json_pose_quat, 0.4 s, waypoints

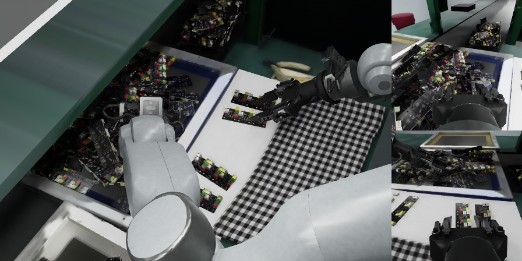R 380 -191 43, 75 16 -64, 21 -98 0, 54. L 581 -95 51, 39 -75 -53, -89 -45 -2, 49. Camera 149 550 889, 30 -56 -77, -88 -47 0
{"right": {"position": [0.380, -0.191, 0.043], "rotation": [0.046, -0.901, -0.095, -0.422], "gripper": 0.054}, "left": {"position": [0.581, -0.095, 0.051], "rotation": [0.246, 0.744, -0.462, 0.416], "gripper": 0.049}}

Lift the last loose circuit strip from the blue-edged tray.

{"left": {"position": [0.587, -0.105, 0.030], "rotation": [0.245, 0.746, -0.463, 0.412], "gripper": 0.050}}
